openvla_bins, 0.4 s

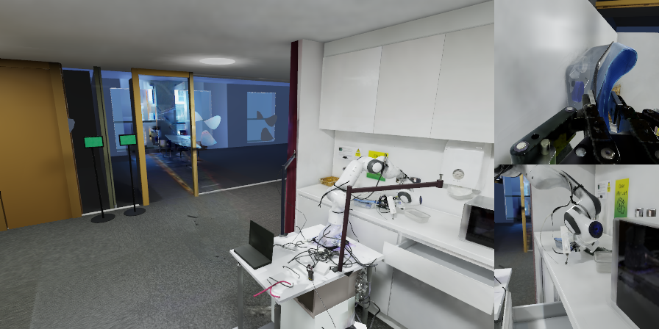R 1103 327 2212, -57 18 80, -21 -98 7, 20. Camera 862, 0 -98 -22

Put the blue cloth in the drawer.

128 128 127 128 128 128 0
